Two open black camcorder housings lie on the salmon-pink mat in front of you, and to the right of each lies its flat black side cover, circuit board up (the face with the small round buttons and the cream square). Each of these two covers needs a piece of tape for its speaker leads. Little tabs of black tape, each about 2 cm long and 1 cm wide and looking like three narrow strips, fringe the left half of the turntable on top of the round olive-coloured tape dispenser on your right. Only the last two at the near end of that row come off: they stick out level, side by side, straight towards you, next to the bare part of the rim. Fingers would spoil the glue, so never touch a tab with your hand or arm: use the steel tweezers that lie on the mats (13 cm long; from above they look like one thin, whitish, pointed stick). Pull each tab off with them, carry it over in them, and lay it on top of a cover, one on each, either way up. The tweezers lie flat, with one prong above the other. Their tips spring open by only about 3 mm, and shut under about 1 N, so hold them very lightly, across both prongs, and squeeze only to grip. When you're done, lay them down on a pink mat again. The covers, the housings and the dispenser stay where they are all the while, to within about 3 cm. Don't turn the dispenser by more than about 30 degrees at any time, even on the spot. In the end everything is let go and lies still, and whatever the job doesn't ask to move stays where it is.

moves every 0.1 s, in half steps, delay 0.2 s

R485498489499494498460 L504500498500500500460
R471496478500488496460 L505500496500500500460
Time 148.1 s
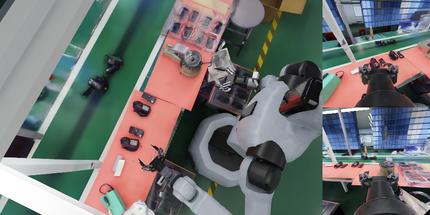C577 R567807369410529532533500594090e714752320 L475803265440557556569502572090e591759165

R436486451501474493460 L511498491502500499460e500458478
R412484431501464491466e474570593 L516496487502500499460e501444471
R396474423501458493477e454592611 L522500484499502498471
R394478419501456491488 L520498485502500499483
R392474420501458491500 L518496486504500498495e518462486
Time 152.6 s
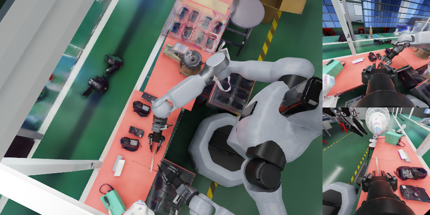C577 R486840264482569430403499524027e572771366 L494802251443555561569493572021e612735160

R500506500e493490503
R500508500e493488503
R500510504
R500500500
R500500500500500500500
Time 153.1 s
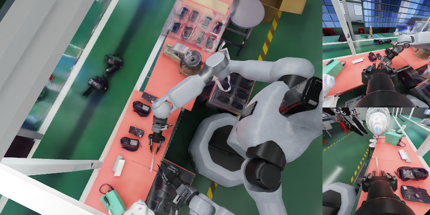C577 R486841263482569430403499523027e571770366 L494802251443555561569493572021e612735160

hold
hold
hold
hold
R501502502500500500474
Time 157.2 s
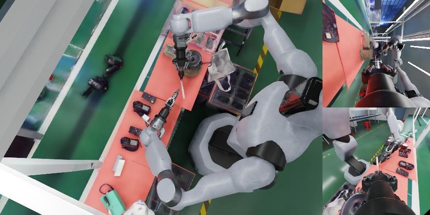C577 R526809360504569428400499493006e608733416 L523808349554498584500400498021e511754217

L495504498
L495504498
L497502497
hold
hold
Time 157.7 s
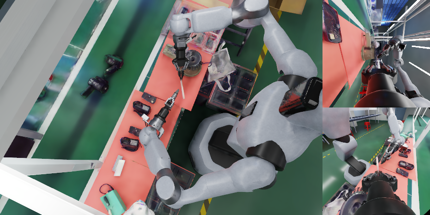C577 R526809360504569428400499493006e607732416 L522809349554499584500400499021e510754219

hold
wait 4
L505500507
L511500515
L527500532
L538498545e485490541
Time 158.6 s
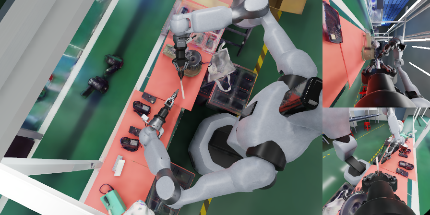C577 R526809360504569428400499493006e607732416 L522809349554500584500400500021e509753219

L543496549e482486549
L542500547
L530502535
L523498523
L511500511e493490518
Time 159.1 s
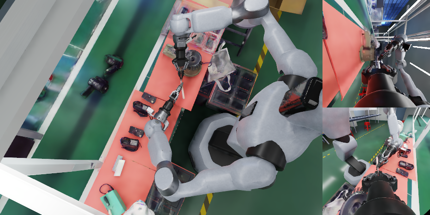C577 R526809360504569428400499493006e607732416 L530809360554500584500400500021e507752227

L509498505e494490516
L507500501
L505498502
L505498502
L505498502
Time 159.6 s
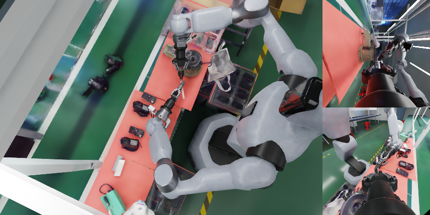C577 R526809360504569428400499493006e607732416 L531809361554500584500400500021e506751229

L503500503
hold
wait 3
L500500500500502500480
L500500500500502500480
L500500500500500500488
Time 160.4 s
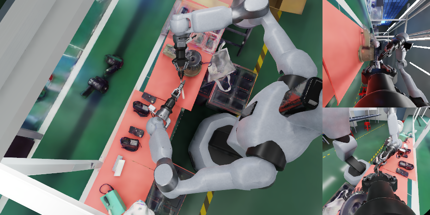C577 R526809360504569428400499493006e607732416 L531809362554500584500400500017e506751229

hold
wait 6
R502500499500500500514
R502500499500500500514
R500500500500500500511
hold
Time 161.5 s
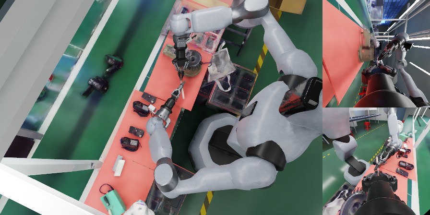C577 R526809360504569428400499493015e607732416 L531809362554500584500400500005e506751229

hold
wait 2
R500482500
R500464500
R513432514502504499500
R522410527504506500500e543436519 L502500499e489480515
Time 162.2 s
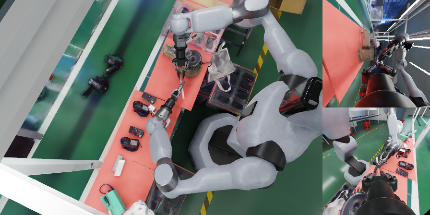C577 R526806361504569428400499494018e610729417 L531809362554500584500400500005e506751229

R548440562513512501500e577434524 L527502497504496498496e493486505
R571486585519518498500 L553506497504492500496
R589512597520522496500 L592508491508486494496
R586508594518520497500 L615508488511482491496
R583504593519520498500 L629506497511482489496
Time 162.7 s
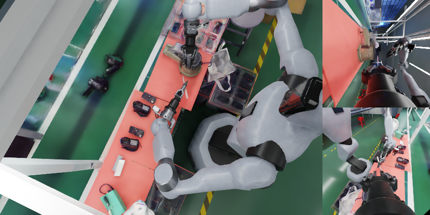C577 R536795375496576435400500506018e625720420 L537810362549497587501400496005e507752229

R581506594519522498500 L626504510509482490496e545574483
R577506589518520497500 L605504549506490493496e543576519
R575506585518520497500 L588506580504496494496
R554504562513514499500 L540500583
R536502539508508499500 L509508561
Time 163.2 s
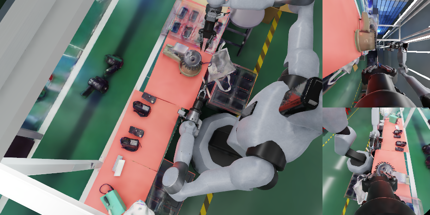C577 R557797401487586451403500525018e650717419 L565812367537489592496401489005e515766226

R514502513 L485510537
R507500501 L486504519e507508510
R503502497 L487502505e504506498
L493502503
L497504499
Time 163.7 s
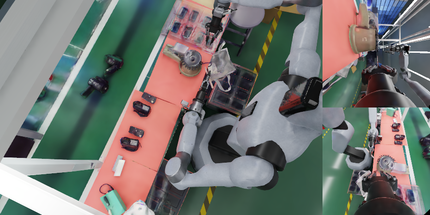C577 R563798408485588456405499531018e658717418 L568813379537487592495401488005e518772236

L497504499
hold
hold
hold
hold
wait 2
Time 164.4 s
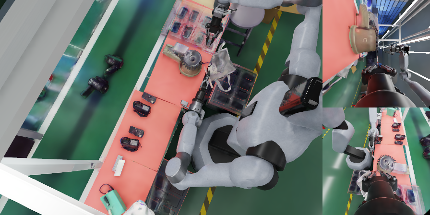C577 R563798408485589456405499531018e658717418 L567813379537488592495401488005e518772235

hold
L496496502500500500514
L493492503
L493494503
L493496505500500500494
L493498505500500500491
L492498508500500500494
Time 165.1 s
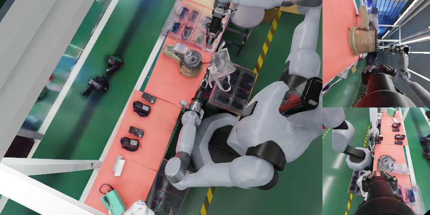C577 R563798408485589456405499531018e658717418 L566812379536488592496401488016e517772236

L496498506
L497496503
hold
hold
hold
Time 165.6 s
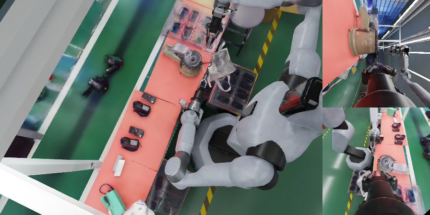C577 R563798408485589456405499531018e658717418 L565812380536488592495401489008e517771236

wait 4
L499500503
L497502503
L496502506
L494500507
L494498507
L492500506
L495500504
hold
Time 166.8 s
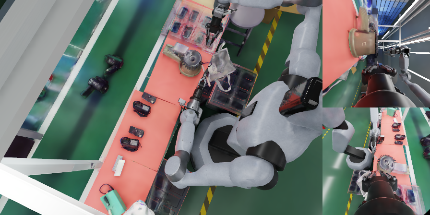C577 R563798408485589456405499531018e658717418 L564812381536488592496401489008e517771237

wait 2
L499500503
L495500504
L493500505
L493500505
hold
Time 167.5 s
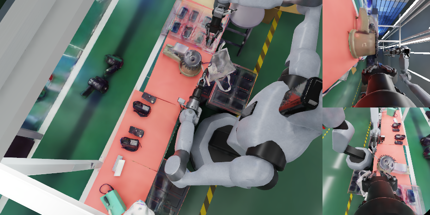C577 R563798408485589456405499531018e658717418 L563812382536488592496401489008e517771238

hold
hold
hold
L500500500500500500493
L500500500500500500493
hold
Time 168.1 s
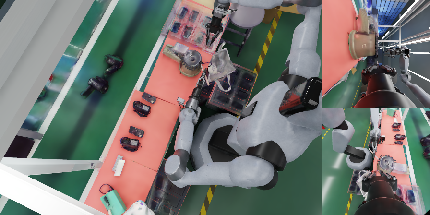C577 R563798408485589456405499531018e658717418 L562812383536488592496401489006e517771238

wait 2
L500498500
L500496500
L502492499
L501490497
L503486497
L507486495
L514486487
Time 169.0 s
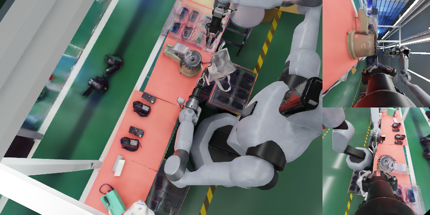C577 R563798408485589456405499530018e658717418 L563811382536488592496401489005e517771237

L520488481
L521492482
L520496485
L513500490
L508502492
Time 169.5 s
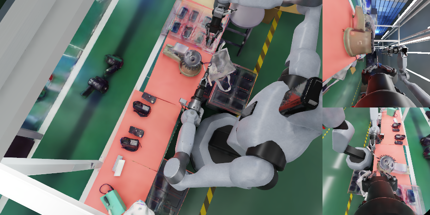C577 R563798408485589456405499530018e658717418 L565808380536487592496401488005e516770235

L505504496
L503506497
L503506497
L503506497
L503504497
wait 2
